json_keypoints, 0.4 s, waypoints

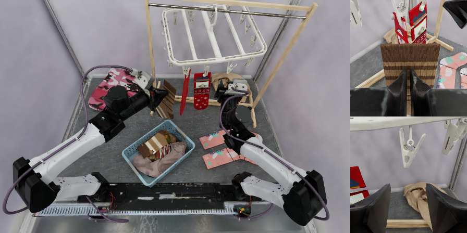R 338 -227 369, 94 -13 31, -15 -99 4, 48. L 288 22 365, 63 -77 5, -77 -63 1, 2. Camera -193 1 891, 57 -2 -82, -1 -100 2
{"right": {"points": [224.7, -210.9, 332.3, 342.9, -193.4, 367.7, 332.7, -260.2, 370.2]}, "left": {"points": [212.3, 114.9, 359.0, 279.7, 15.2, 365.0, 297.1, 29.5, 364.9]}}

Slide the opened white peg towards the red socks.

{"right": {"points": [230.7, -167.2, 343.1, 348.6, -176.5, 383.2, 322.7, -240.5, 385.0]}, "left": {"points": [212.3, 115.0, 359.1, 280.5, 15.9, 365.3, 296.3, 28.8, 365.1]}}
